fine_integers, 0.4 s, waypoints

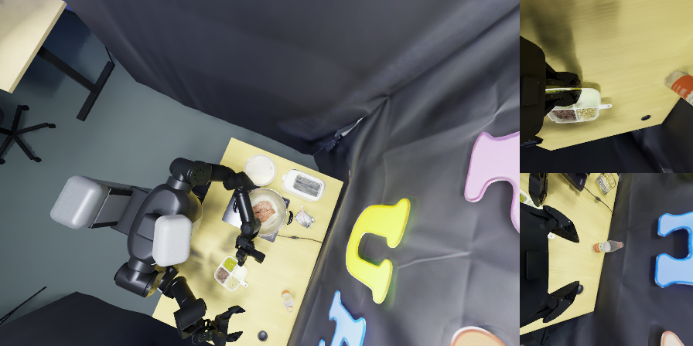R 483 -354 235, 78 18 -60, 24 -97 3, 92. L 366 -161 33, 15 -65 -75, -23 -76 61, 3. Camera 337 202 1446, -6 14 -99, 93 38 0
48337,-35419,23532,-27140,-3549,-13609,9240,36646,-16104,3305,24256,-2166,2867,297

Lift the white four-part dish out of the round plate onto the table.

48337,-35419,23531,-27140,-3549,-13609,9240,36658,-16272,2262,24254,-2164,2892,0
